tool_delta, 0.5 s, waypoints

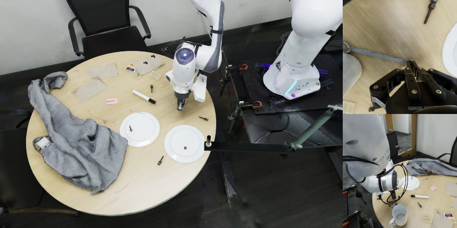R 45 901 603, 0 100 1, -15 1 -99, 12. Camera 925, 0 85 53, 100 0 0

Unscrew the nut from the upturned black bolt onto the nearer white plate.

R503496498499500389489
